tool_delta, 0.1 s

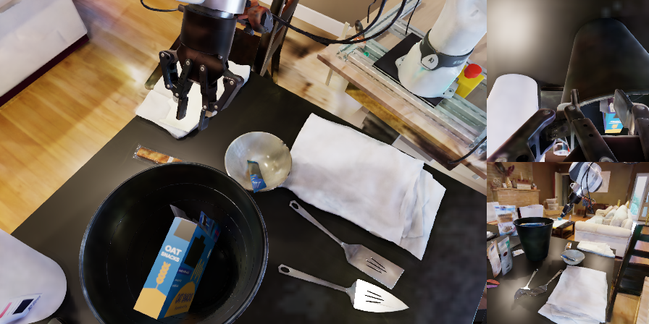R -84 424 301, -24 84 -48, 88 -2 -48, 40. Camera 737, 0 89 46, 100 0 0

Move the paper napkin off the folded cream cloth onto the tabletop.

R537480490502514503499
